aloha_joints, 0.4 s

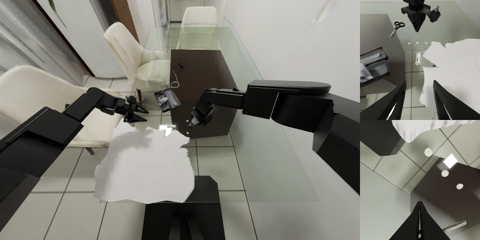R joints -60 16 95 -66 -7 63 27, 532 -84 33, 1 1 -100, 74 67 1, 0. L joints 36 -38 -38 63 -2 -79 19, 527 203 122, -3 -84 -54, -100 4 0, 44. Torso joints 20. Base. Camera 220 25 609, 51 0 -86, 1 -100 0
[0.625, -0.656, -0.662, 1.096, -0.036, -1.378, 0.332, 0.44, -1.039, 0.288, 1.655, -1.152, -0.125, 1.094, 0.478, 0.00, 0.020, 0.000, 0.000, 0.000]

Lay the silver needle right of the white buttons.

[0.625, -0.656, -0.662, 1.096, -0.036, -1.378, 0.332, 0.44, -1.027, 0.274, 1.669, -1.121, -0.092, 1.075, 0.442, 0.00, 0.020, 0.000, 0.000, 0.000]
